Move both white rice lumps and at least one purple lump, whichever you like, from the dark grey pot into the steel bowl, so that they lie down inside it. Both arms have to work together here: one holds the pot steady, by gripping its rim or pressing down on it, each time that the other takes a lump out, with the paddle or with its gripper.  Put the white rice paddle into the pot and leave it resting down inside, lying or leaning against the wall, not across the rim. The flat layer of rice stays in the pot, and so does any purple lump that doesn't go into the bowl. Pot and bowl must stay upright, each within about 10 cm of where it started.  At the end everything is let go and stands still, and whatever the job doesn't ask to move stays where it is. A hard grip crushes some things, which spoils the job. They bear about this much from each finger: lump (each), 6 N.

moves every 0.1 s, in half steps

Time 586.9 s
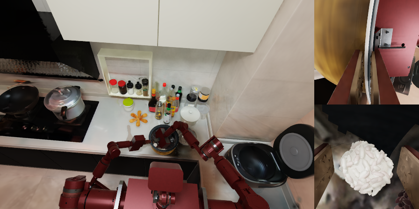C550 R504800390447583485468497595041e579725342 L496774385585542532539409515004e405780307

R500500500500500500482
R500500500500500500495
hold
hold
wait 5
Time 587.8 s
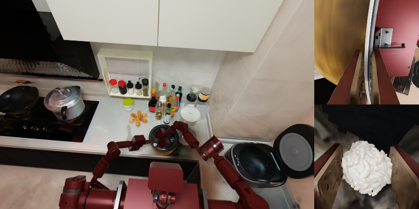C550 R504800390447583485468497595032e579725342 L496774385585542532539409515004e405780307

R500502500500500500507
R500500500500500500507
hold
hold
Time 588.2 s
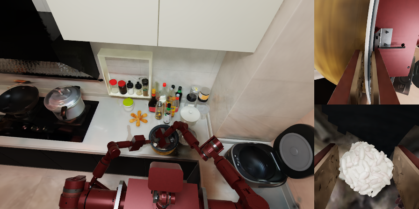C550 R504800390447583485467497594038e579725342 L496774385585542532539409515004e405780307

hold
hold
R500500500500500500491
R500500500500500500491
hold
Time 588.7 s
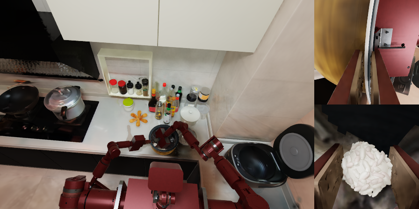C550 R504800390447583485467497594031e579724342 L496774385585542532539409515004e405780307

hold
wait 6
R518478513503496497500e510490507
R563422541513486490500e540466522
R610366558523476482500e573440533
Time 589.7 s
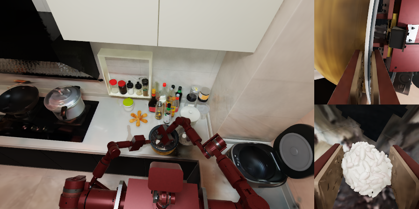C550 R513788395452587486460492591031e584720344 L496774385585542532539409515004e405780307

R639344551527472473500e590424534
R637360531522474470500e582424523
R594408509512484479500e552446512
R538464504506496492500e523478504
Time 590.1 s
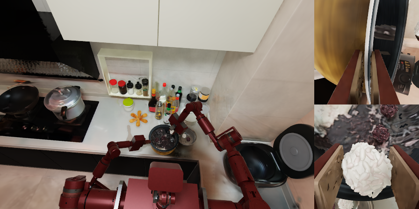C550 R536764401469595493445488582031e599707349 L496774385585542532539409515004e405780307

R508494501
hold
hold
hold
R559514509505492489500e530502500
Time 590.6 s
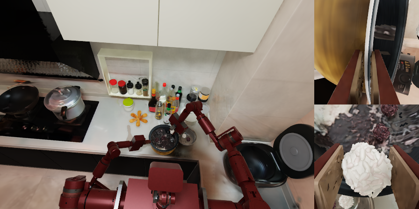C550 R538764401471595494443488581031e602707349 L496774385585542532539409515004e405780307

R672542518512478468500e593510498
R689546512511478466500e604512494
R595524503503492484500e554506496
R520504500
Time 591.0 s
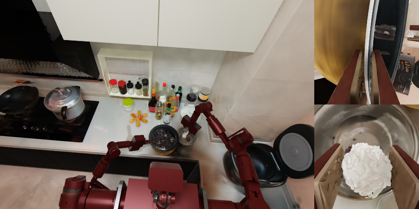C550 R566771403488599497433495574031e615709348 L496774385585542532539409515004e405780307

hold
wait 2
R498538504e499520497
R498624505e493564492
R501686498502502501500e490594483
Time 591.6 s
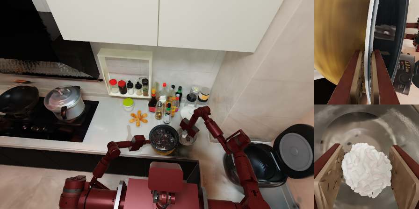C550 R565788404487599497433493574031e614715348 L496774385585542532539409515004e405780307

R502652490e494576484
R501566492e494530493
R501512498
hold
